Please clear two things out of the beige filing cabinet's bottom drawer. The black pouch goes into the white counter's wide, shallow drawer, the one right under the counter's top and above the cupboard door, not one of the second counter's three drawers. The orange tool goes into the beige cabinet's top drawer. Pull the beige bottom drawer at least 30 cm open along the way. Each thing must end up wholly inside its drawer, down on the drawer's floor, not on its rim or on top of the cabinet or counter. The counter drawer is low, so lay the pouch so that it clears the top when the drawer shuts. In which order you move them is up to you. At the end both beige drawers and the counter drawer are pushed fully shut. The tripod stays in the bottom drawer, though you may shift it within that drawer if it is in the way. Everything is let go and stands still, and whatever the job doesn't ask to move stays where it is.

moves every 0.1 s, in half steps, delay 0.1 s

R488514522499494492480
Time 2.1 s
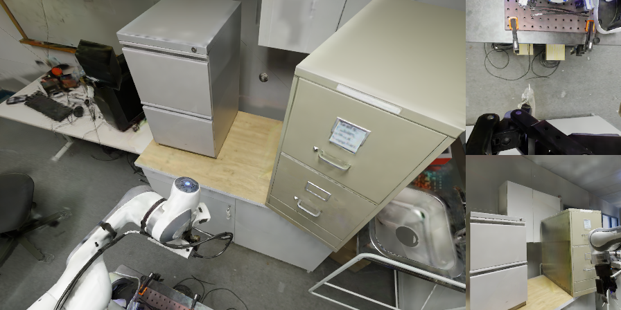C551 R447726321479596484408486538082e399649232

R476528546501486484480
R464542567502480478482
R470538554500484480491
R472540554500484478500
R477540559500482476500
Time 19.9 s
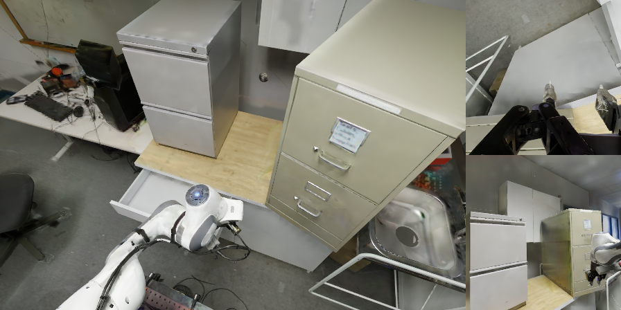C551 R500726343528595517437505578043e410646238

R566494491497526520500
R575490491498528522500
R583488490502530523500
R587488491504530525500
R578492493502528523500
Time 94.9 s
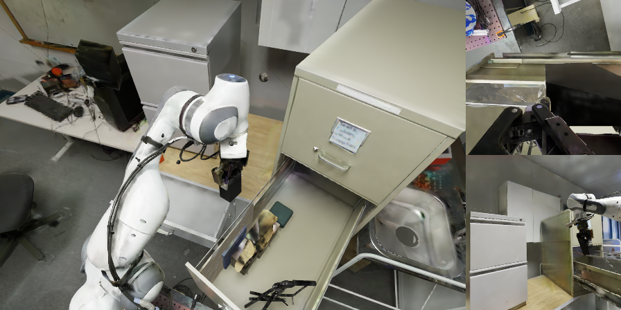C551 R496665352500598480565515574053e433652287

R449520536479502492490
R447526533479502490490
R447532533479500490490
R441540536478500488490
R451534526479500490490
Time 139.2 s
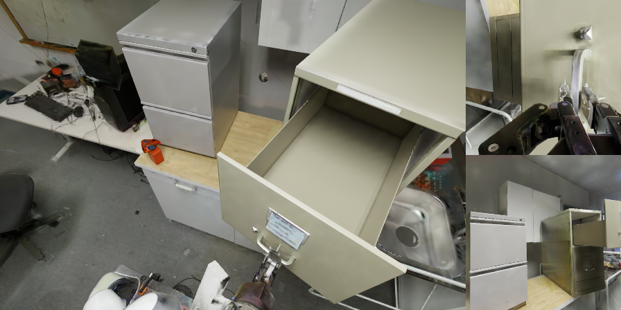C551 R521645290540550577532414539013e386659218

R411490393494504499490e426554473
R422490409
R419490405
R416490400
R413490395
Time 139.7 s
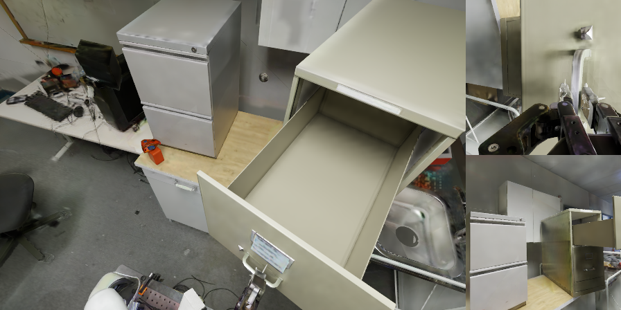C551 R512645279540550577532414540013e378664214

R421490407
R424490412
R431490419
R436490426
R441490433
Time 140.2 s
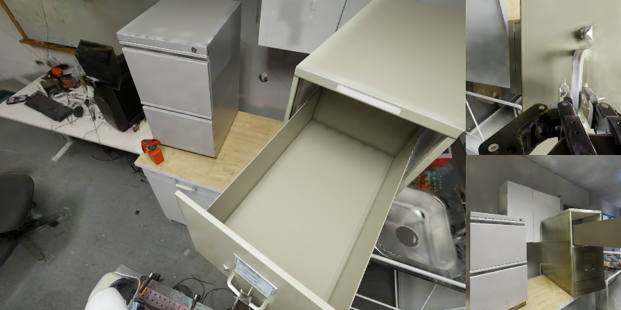C551 R504645268540550577532414540013e372670212

R446490438
R449490442
R452490447
R452490447
R452490447
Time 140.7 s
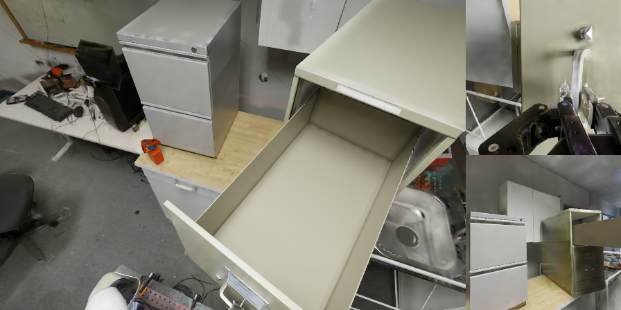C551 R501645264540550577532414539013e370672211

R452490447
R456490450
R459490454
R461490459
R464490461
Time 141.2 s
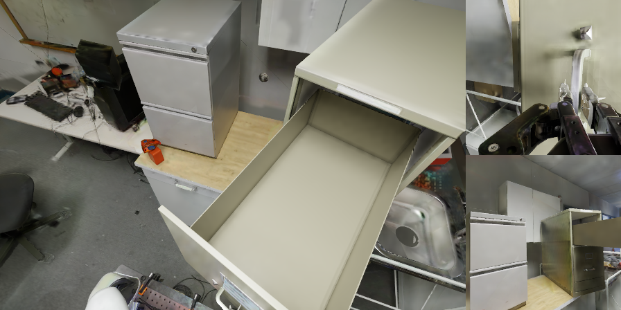C551 R499645262540549577532414539013e369673211

R464490463
R464490463
R464490463
R464490463
R464490463
R464490463
R464490463
R464490463
R464490463
R464490463
R500500500500500500490
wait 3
R488486478500500500540
R476470453500500500540
R472468448500500500540
R441472463493506503540
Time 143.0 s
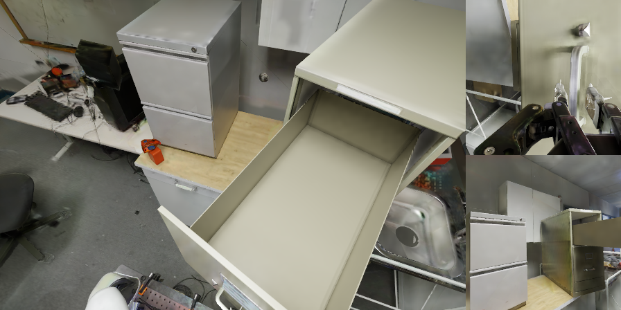C551 R499644259541548577532413538026e368674211

R417482486485512505540
R403492499480518509540
R402508517474524510536
R407526530472528511527
R413542544469528513519
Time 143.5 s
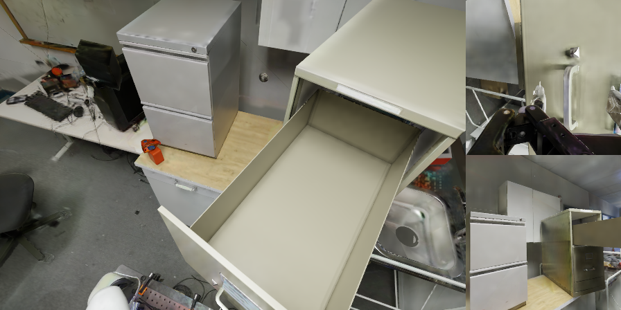C551 R487639259544552573536415539067e362676215

R431542535474524510511
R433544535474526510500
R429546536474526510500
R421548543474528512500
R431542533476526510500
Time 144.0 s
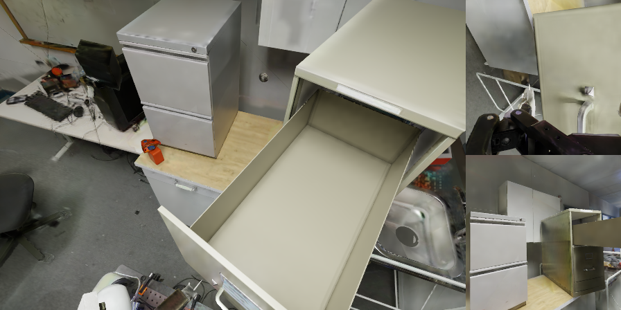C551 R475643269549563560546422543083e351679225

R432542531474528510500
R430544530474530510500
R424546538472532511500
R436540527474528510500
R436540527474530510500
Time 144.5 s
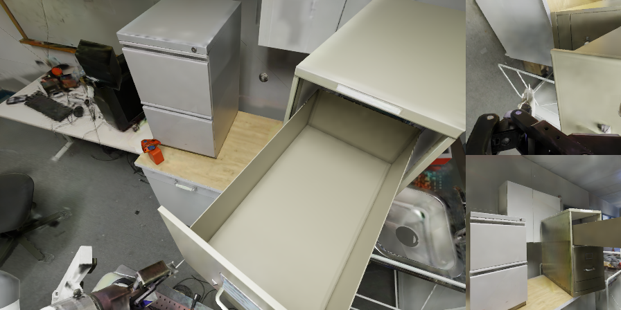C551 R463647279552571547556430545083e343684234

R436540527472532509500
R429542534470534511500
R443536523474530510500
R441532522474532510500
R437530524474532510500
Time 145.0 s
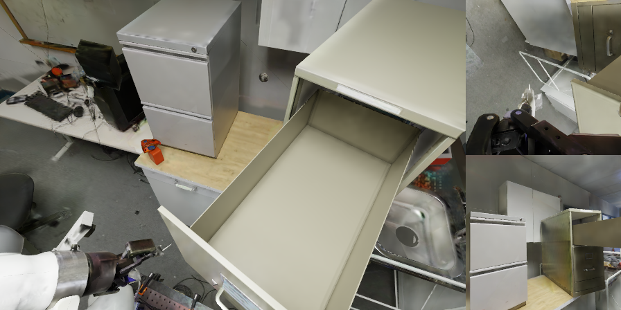C551 R451653288553579531565439544083e339688243

R429530532472534511500
R443522523474530508500
R443522527474530508500
R440524530474532510500
R430528539474532512500
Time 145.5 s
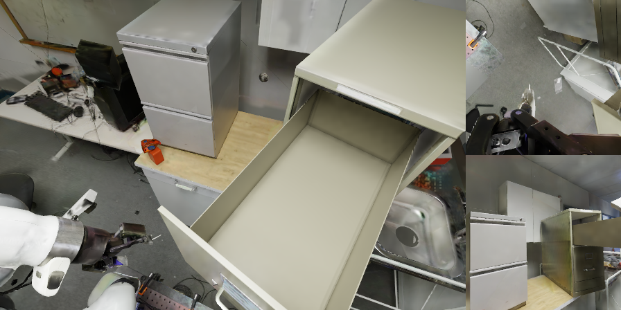C551 R441658296552584514574447542083e336690251

R442522532478528510500
R442522539478526510500
R441524547480526511500
R437528558480526513500
R449522550484524511500
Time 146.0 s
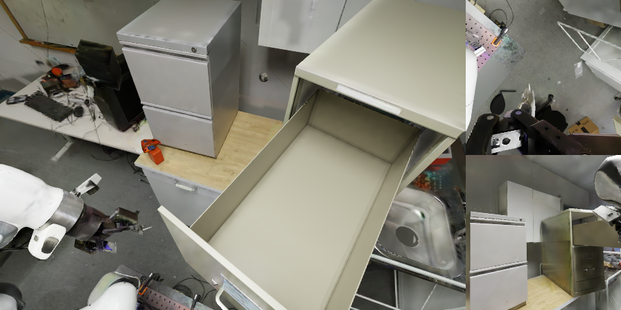C551 R430663305549587498581455537083e335691259

R450524552483522513500
R452526556485522516500
R448530566485520518500
R458522556485518516500
R459522560487516516500
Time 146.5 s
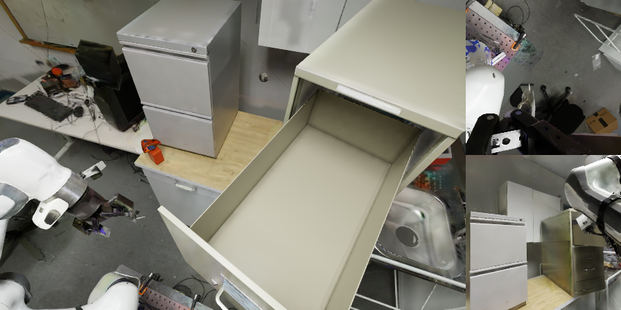C551 R421669316543589488587462532083e335691266

R458524564489516516500
R455530573489516518500
R463524561489514516500
R467526563489512516500
R466528567491510519500
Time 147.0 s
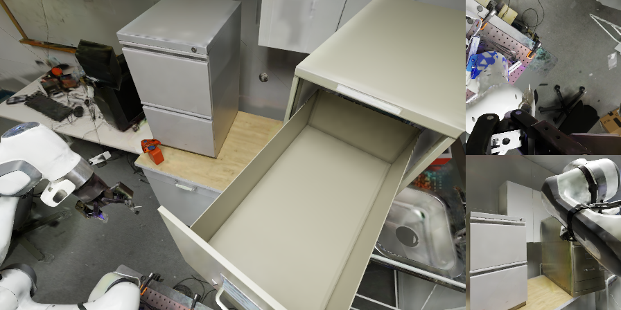C551 R414675328537591483591469529082e337690273

R463532575490510521500
R469526562491510517500
R473526564493508517500
R472530568495506519500
R470536576494506521500
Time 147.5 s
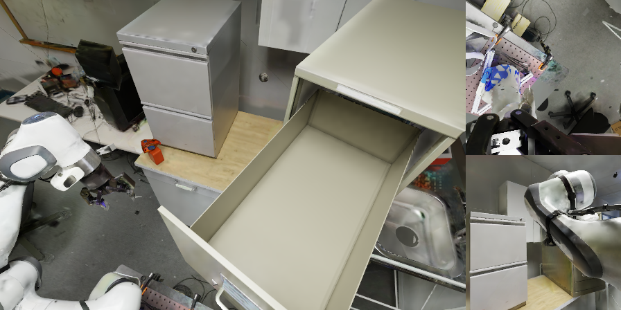C551 R408681341530594482593476528082e339689279

R477528563495506517500
R478530565495504517500
R478532569497502520500
R476538577499502520500
R483530564497502518500
